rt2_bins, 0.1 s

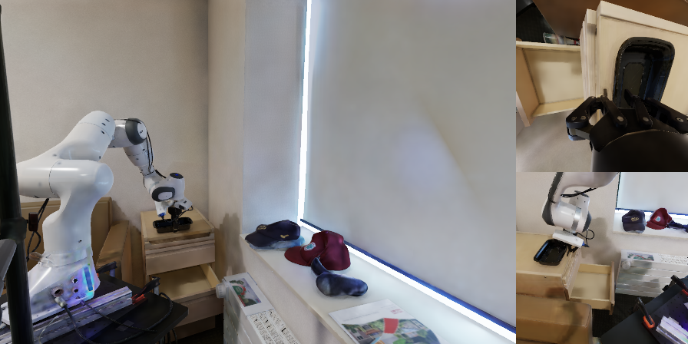R 662 255 18, 21 28 -94, 56 75 35, 42. Camera -380 -806 543, 88 45 -13, 45 -89 2

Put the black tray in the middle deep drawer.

0 127 128 128 128 128 128 131
